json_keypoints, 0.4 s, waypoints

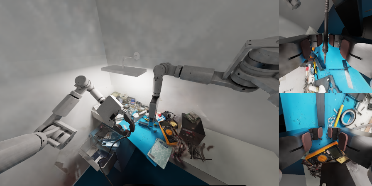R 483 -108 29, 0 1 -100, 92 -40 0, 30. L 367 45 105, -49 -73 -49, -26 65 -71, 25. Base. Camera 53 -1 580, 87 -1 -50, 0 -100 0
{"right": {"points": [482.8, -108.6, 149.3, 460.7, -97.9, 29.3, 506.2, -117.9, 29.4]}, "left": {"points": [425.7, 131.8, 163.7, 361.4, 59.4, 89.4, 373.1, 30.2, 121.3]}, "base": [0.0, 0.0, 0.000]}

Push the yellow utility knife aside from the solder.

{"right": {"points": [480.0, -111.2, 147.8, 458.6, -100.8, 27.8, 501.9, -120.5, 27.8]}, "left": {"points": [425.7, 131.8, 163.7, 361.4, 59.3, 89.5, 373.0, 30.3, 121.1]}}
